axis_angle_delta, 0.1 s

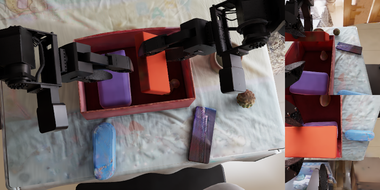R 443 -30 204, 3 72 -69, 2 69 72, 68. L 408 43 235, -2 -63 -77, 2 77 -63, 58. Camera 200 24 1014, 19 -3 -98, -14 -99 0

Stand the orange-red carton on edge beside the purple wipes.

right position: -0.3 1.4 -0.3; rotation: -0.41 0.42 0.81 0.4; gripper: 5.5
left position: -0.3 0.0 2.2; rotation: -0.99 -0.02 0.10 5.5; gripper: 5.2
